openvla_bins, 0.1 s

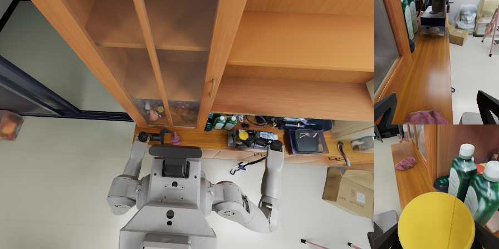R 394 84 1127, -86 -26 43, 42 -85 33, 68. L -110 102 1189, 96 8 25, 1 94 -34, 89. Camera 1274, 0 -34 -94

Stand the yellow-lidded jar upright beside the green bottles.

136 109 137 129 129 130 77 128 128 128 128 128 128 255
